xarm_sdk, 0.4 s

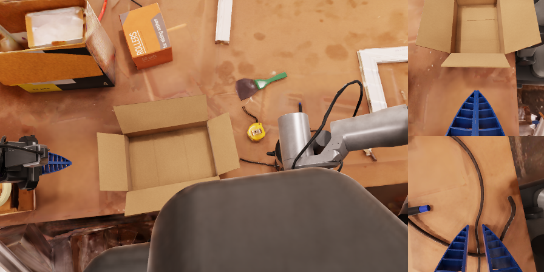R 208 -268 14, -7 -25 -97, -96 27 0, 22. L 279 342 171, 1 -60 -80, -100 -2 0, 0. Camera 124 9 906, 23 -3 -97, -14 -99 0
right.set_servo_cartesian([207.8, -268.1, 13.7, -179.9, -15.0, -105.7])
right.set_gripper_position(180)
left.set_servo_cartesian([278.7, 342.2, 171.2, 179.7, -37.0, -88.7])
left.set_gripper_position(0)

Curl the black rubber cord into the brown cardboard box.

right.set_servo_cartesian([207.7, -267.7, 34.8, -179.9, -15.0, -105.7])
right.set_gripper_position(0)
left.set_servo_cartesian([278.9, 342.1, 171.3, 179.6, -37.0, -88.6])
